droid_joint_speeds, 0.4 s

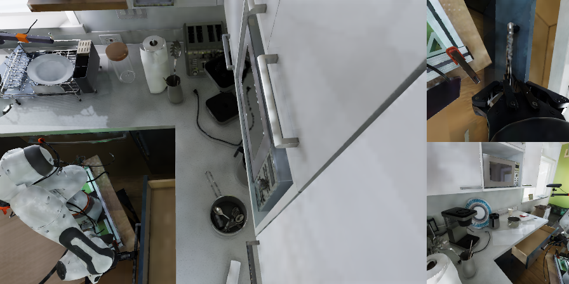R joints -71 -5 -13 -164 75 143 -41, 120 -327 -69, 59 -7 -80, 73 -38 57, 16. Camera 358 -620 1315, 25 39 -89, 85 -52 1

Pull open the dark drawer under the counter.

[-0.01, 0.01, -0.01, 0.01, -0.03, -0.02, 0.01, 0.61]
